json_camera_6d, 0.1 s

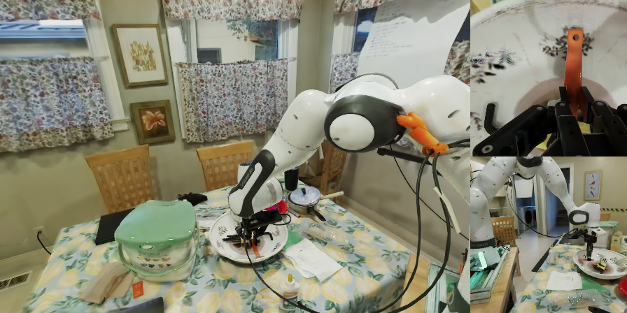R 70 344 909, 6 93 36, -95 17 -27, 18. Camera 711, -6 -93 -36
{"arm": {"position": [0.070, 0.344, 0.909], "rotation": [0.312, 0.321, -0.894, -0.948, 0.168, -0.270], "gripper": 0.018}}

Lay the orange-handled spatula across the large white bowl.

{"arm": {"position": [0.070, 0.343, 0.908], "rotation": [0.319, 0.320, -0.892, -0.946, 0.171, -0.277], "gripper": 0.045}}
